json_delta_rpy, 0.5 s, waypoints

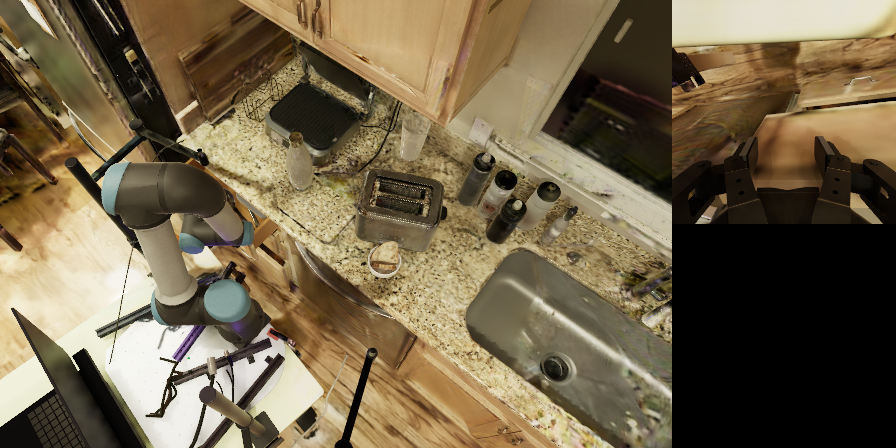R 194 259 -73, 16 -21 -96, 18 97 -18, 50. Camera -110 -497 1435, 35 30 -89, 65 -76 0

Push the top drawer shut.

{"arm": {"position": {"x": 33.1, "y": -0.2, "z": -18.2}, "rotation": {"roll": -5.0, "pitch": -5.3, "yaw": -2.4}, "grip": 0.83}}
